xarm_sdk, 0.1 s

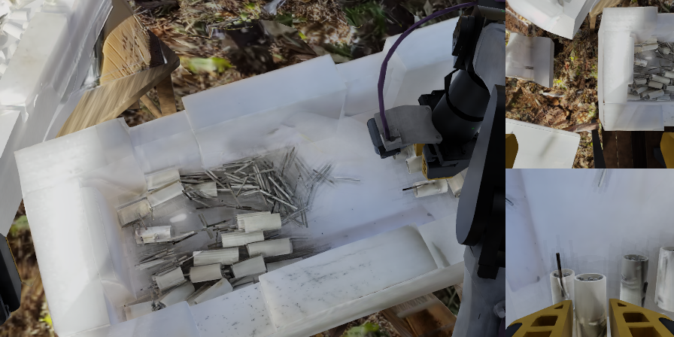R 369 -342 45, -4 20 -98, 99 -14 -7, 20. L 279 193 377, 47 -1 -88, 0 -100 2, 93. Camera 67 8 887, 40 -14 -91, -33 -94 0
right.set_servo_cartesian([368.8, -341.9, 45.3, -175.9, -10.8, 81.0])
right.set_gripper_position(187)
left.set_servo_cartesian([279.3, 193.5, 377.4, 178.8, -27.9, 0.8])
left.set_gripper_position(850)

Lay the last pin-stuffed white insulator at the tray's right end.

right.set_servo_cartesian([373.4, -345.4, 29.6, -177.1, -10.4, 81.2])
right.set_gripper_position(134)
left.set_servo_cartesian([279.3, 193.4, 377.7, 178.8, -28.0, 0.9])
